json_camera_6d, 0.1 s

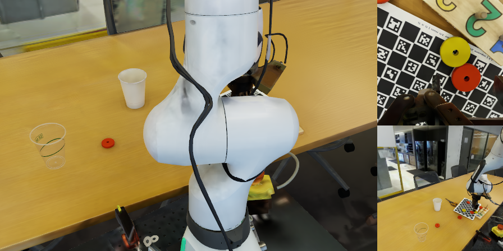R 142 -21 1275, 1 79 61, -45 55 -70, 62. Camera 832, -1 -78 -62
{"arm": {"position": [0.142, -0.021, 1.275], "rotation": [0.892, 0.272, -0.360, -0.451, 0.548, -0.704], "gripper": 0.062}}

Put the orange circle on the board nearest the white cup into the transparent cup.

{"arm": {"position": [0.145, -0.019, 1.279], "rotation": [0.894, 0.276, -0.352, -0.447, 0.556, -0.700], "gripper": 0.062}}
